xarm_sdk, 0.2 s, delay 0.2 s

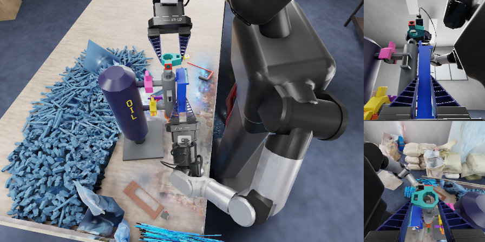R 286 8 491, -4 89 -45, 100 4 -1, 56. L 256 32 327, 2 -70 72, -100 -3 0, 28. Camera 278 469 887, -3 -53 -85, -100 5 0
right.set_servo_cartesian([285.9, 7.8, 490.6, -179.1, -63.2, 91.5])
right.set_gripper_position(462)
left.set_servo_cartesian([256.4, 32.1, 326.6, 0.3, -44.3, 91.6])
left.set_gripper_position(234)

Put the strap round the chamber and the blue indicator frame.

right.set_servo_cartesian([288.4, 9.3, 479.3, -180.3, -60.9, 92.6])
right.set_gripper_position(124)
left.set_servo_cartesian([256.5, 32.3, 326.7, 0.2, -44.3, 91.7])
left.set_gripper_position(0)
